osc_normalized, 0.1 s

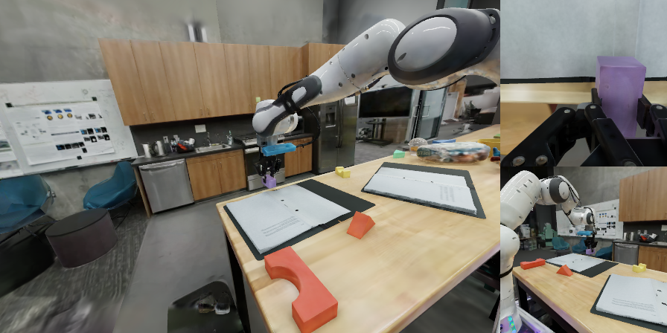R 730 41 67, 2 2 -100, 17 98 2, 31. Camera 152 499 369, 81 -51 -30, -56 -82 -10

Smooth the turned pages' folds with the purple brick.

[-0.052, -0.081, -0.004, -0.003, 0.001, -0.003, 1.00]
